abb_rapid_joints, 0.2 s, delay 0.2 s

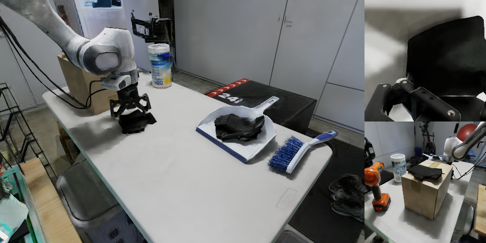R joints 37 4 -32 -141 4 145 113, 474 39 8, 0 0 -100, 92 -38 0, 88. Camera 165 -593 434, 57 62 -54, 73 -69 -3
MoveAbsJ [36.5,4.0,-31.6,-141.5,4.0,144.8,113.5], vmax, fine, tool0;
g_MoveTo 88.4;

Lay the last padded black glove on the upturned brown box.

MoveAbsJ [36.6,4.2,-31.6,-141.1,3.7,144.4,113.9], vmax, fine, tool0;
g_MoveTo 34.5;
